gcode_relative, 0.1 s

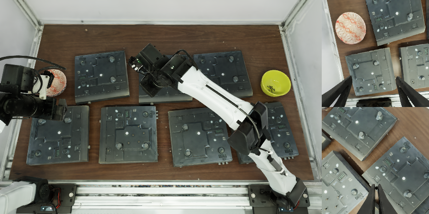R 378 51 113, 28 34 -90, 77 -64 0, 4. L 265 362 162, 32 -4 -95, -13 -99 0, 88. Camera -1 6 861, 36 0 -93, 0 -100 0

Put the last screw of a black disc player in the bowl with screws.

T1 G91 G1 X-0.8 Y-14.4 Z-4.2 A-0.7 B0.7 C-1.1 S0.0
T2 G91 G1 X0.0 Y0.0 Z0.0 A0.0 B0.0 C0.0 S88.2
